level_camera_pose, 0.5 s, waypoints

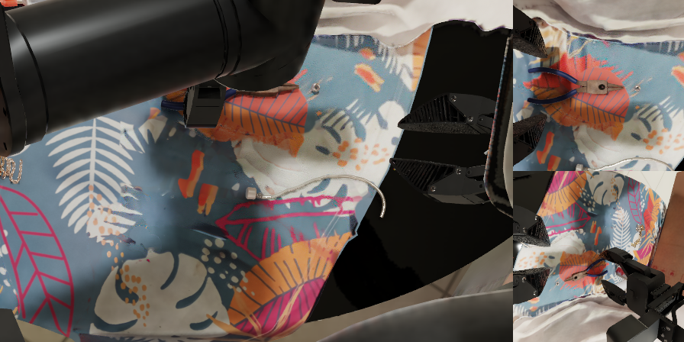R 287 750 382, -64 69 34, 19 -29 94, 27. L 113 841 472, 0 100 0, 10 0 -99, 74. Camera 852, 19 89 41, 98 -21 0
R572687346436569534519471594027 L528710368500600500510500401074

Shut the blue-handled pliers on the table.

R572687346435569534519471594030 L529707368500600500510500401076
